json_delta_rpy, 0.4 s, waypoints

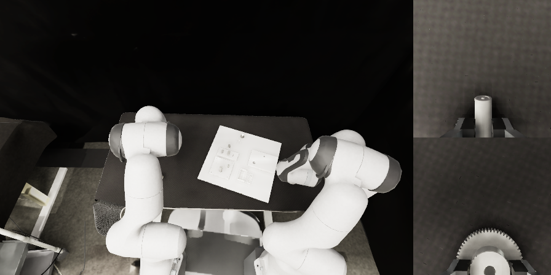R 418 -375 25, 0 0 -100, -24 -97 0, 33. L 547 350 16, 0 0 -100, 81 -59 0, 14. Camera -145 49 1152, 57 4 -82, 7 -100 1

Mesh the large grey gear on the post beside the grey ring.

{"right": {"position": {"x": 9.3, "y": 8.4, "z": 28.9}, "rotation": {"roll": 0.1, "pitch": 0.1, "yaw": 0.0}, "grip": 0.00}, "left": {"position": {"x": 0.0, "y": -0.1, "z": 0.0}, "rotation": {"roll": 0.0, "pitch": 0.0, "yaw": -0.1}, "grip": 0.00}}
